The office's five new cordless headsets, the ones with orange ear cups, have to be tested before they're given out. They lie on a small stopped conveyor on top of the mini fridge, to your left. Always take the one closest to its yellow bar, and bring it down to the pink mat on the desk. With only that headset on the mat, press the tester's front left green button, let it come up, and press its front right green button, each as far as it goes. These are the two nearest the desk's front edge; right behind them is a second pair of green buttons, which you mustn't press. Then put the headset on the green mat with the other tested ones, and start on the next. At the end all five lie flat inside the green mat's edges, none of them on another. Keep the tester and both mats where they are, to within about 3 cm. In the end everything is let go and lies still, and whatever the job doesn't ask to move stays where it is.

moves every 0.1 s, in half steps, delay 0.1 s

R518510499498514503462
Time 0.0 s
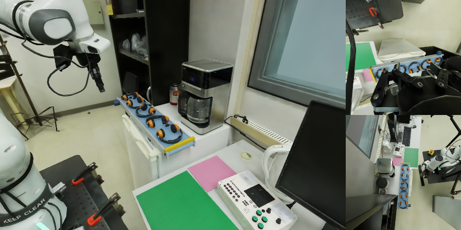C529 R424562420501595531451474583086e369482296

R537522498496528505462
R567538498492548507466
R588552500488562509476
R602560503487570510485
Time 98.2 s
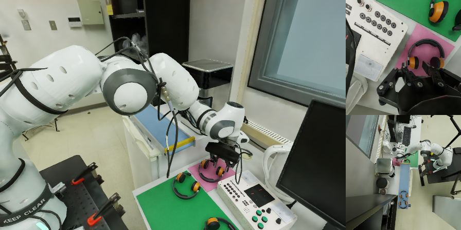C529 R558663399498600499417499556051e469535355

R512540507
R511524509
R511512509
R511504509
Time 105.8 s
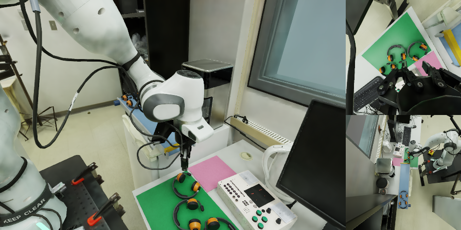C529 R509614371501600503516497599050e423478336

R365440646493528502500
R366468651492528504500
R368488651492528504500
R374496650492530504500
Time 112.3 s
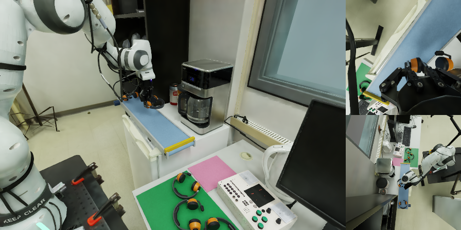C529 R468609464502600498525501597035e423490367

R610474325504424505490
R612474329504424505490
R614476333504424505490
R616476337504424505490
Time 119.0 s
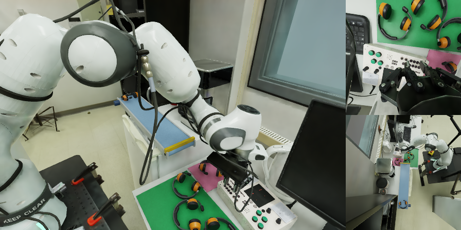C529 R557647357501600497444503583027e465512341

R511494390506536502473
R538498415506522502483
R558502431506516502493
R562516452508510503500
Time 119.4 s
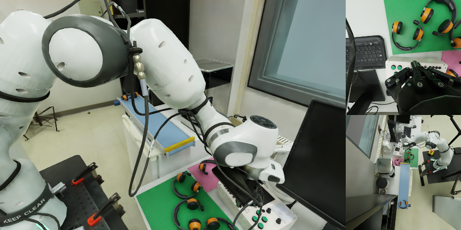C529 R564645339502600497458504590000e466513335

R560528468506506505500
R549540482506504505500
R542544492506502505500
R527536498508500506500
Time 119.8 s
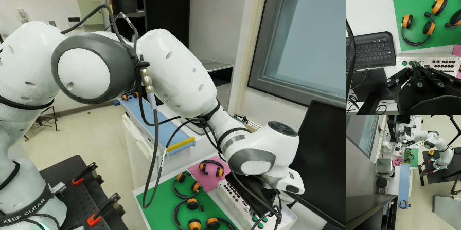C529 R571648335502600497460504591000e470519333

R513526500508500506500
R503516502508500506500
R498508503508500506500
R493506502508500506500
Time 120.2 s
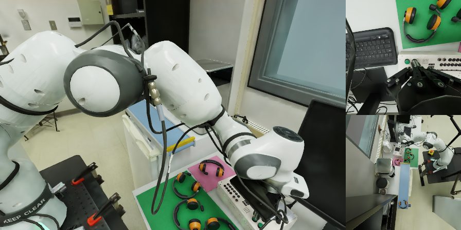C529 R574650335502600497460504591000e471523333

R492506504508500506500
R493506502506500505500
R494506501
R498504503
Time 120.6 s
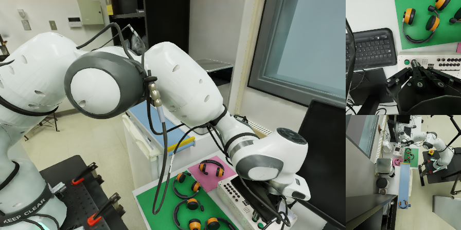C529 R573650335500600499460501591000e472523332

R498502503
hold
hold
hold
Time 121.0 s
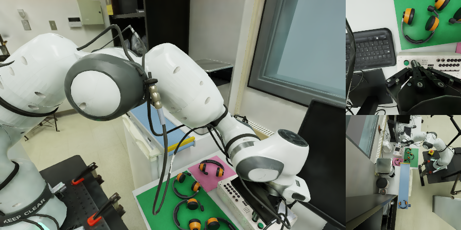C529 R573651336499600500459500591000e472524332

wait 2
R501508498
R503516500
R503522500
R503524500
R504522501
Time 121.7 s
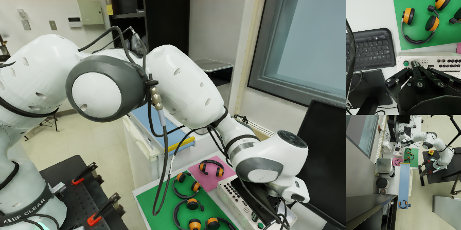C529 R572653335499600500459499591000e472525332

R506518499
R504522501
R503526500
R503530500
R503534500
R500540500
R498544499
R497548500
R496552499
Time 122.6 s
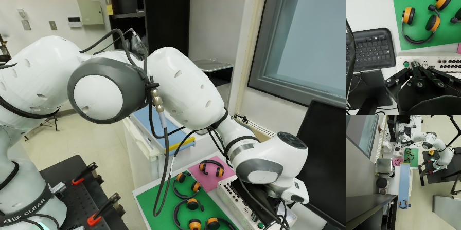C529 R572653335499600500459499591000e472525332

R496554499
R493556500
R493556500
R493556500
R494556498
R493556500
R493556500
R493556500
R493556500
R493556500
R496512499
R496468499
R499466494
R500466490
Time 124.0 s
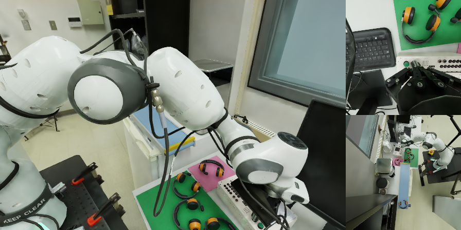C529 R573651335500600500460500591000e472525331

R504480478
R509490469
R511500466
R514510468
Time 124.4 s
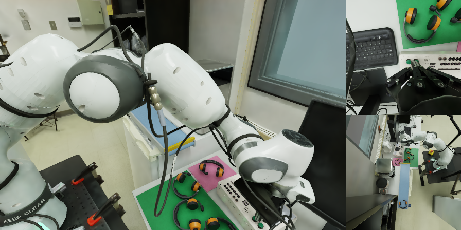C529 R575649332499600500460499592000e472525330

R513522480
R510530490
R507530498
R506526502
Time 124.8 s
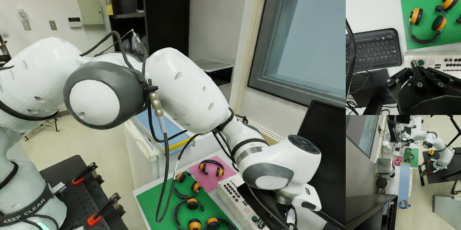C529 R575652330499600500460499592000e473527329

R506520502
R506518502
R504524501
R504526501
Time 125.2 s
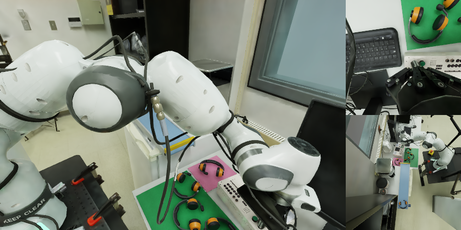C529 R575653330499600500460499592000e474528329

R503530500
R502534501
R500540500
R499544502
R497548500
R497552500
R494554501
R494556501
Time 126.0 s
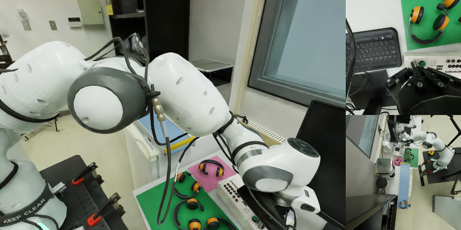C529 R575653330499600500460499592000e473527329

R494556501
R494556501
R494556501
R494556501
R494556501
R494556501
R494556501
R494556501
R494516501
R492476501
R486458502500498497500
R479440504500496497500
R446448534498492499500
R416456564498488499500
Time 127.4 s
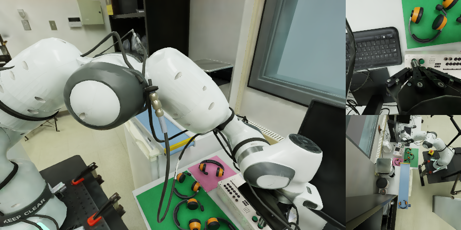C529 R574648331499600501458499591000e471523331

R393474602498484499540
R381486628497482498540
R399492644497464498540
R420492650495450496538
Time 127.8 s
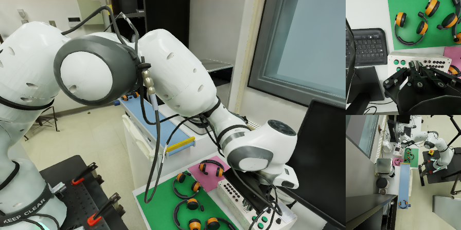C529 R562647352498600503447497585026e468516336

R451492652494436495529
R476492649494428495520
R492496648495424494511
R505502650495424494500
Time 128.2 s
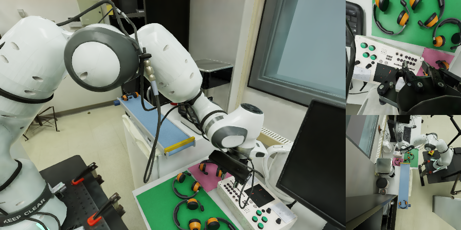C529 R557646378499600503421497562051e466516344

R512526635494438495500
R516548621492454497500
R517560586492472497500
R519560557492484497500
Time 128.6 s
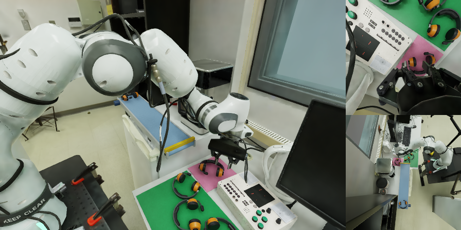C529 R556649395499600503410498544051e466521350

R519544527492492497500
R518526509494494498500
R516510499495496496500
R512502497494496495500
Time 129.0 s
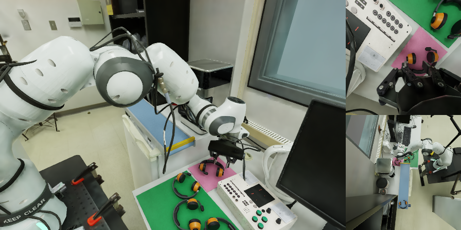C529 R558654399498600503409497542051e468527353

R508500496494496495500
R506500495494496498500
R504502495494498498500
R501502498
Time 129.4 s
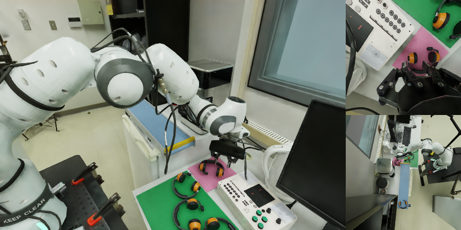C529 R559654399499600501409499540051e468528353

hold
hold
hold
hold
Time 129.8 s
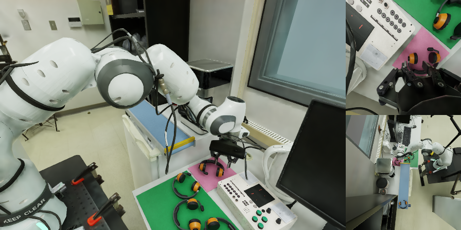C529 R559654399500600500408500540051e468528353

hold
hold
hold
hold
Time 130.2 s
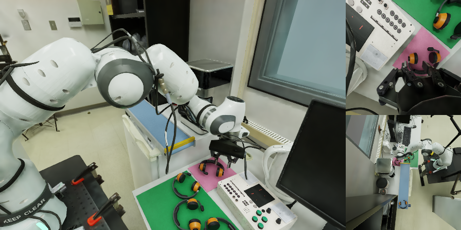C529 R559655398500600500409500541051e468529354

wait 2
R498514499
R497528500500498500500
R497544500
R499556502
R505562504
R509562505
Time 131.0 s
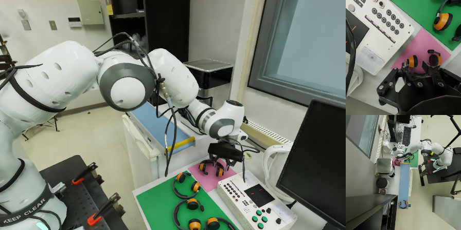C529 R557661398498600499409499541051e469532354

R512552507504498495500
R512542507504498495500
R514526505504498495500
R514514505504498495500
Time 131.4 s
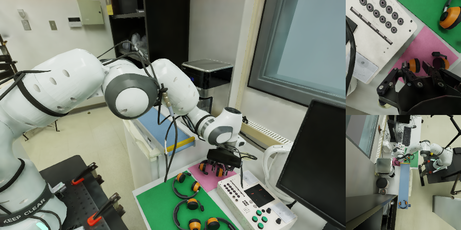C529 R557668398498600499409499541051e470536355

R514506505504496495500
R511502506504496495500
R511502506
R509502505
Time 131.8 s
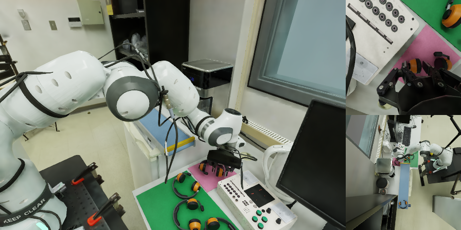C529 R557668398499600499409499541051e470537355

R508502503502498497460
R503502502501498498460
R502500501500498500460
R500498500500498500463
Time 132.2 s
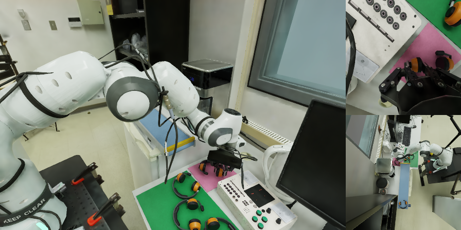C529 R558668399500600500408500540036e470538355

R500492500500500500464
R498486499500500500465
R495456496500500500465
R492426497
R463394476500508500490
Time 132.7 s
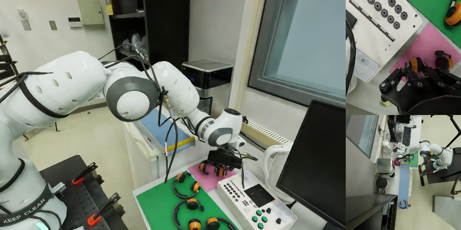C529 R559667399501600500408501539036e469535354

R429370458499516502490
R379388427499532504490
R341416405501546506490
R313444389501556506490
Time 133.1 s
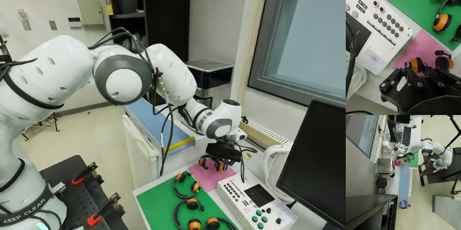C529 R553654394502600499412502547036e465522352

R299462383501562506490
R295466383502564504490
R297464387502566504490
R300460389503566502490
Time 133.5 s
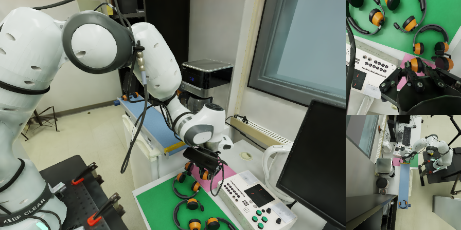C529 R530655379501600499428501569036e457505348

R303456391502566501490
R307456394502566501490
R308458395502566501490
R324474405502556501490
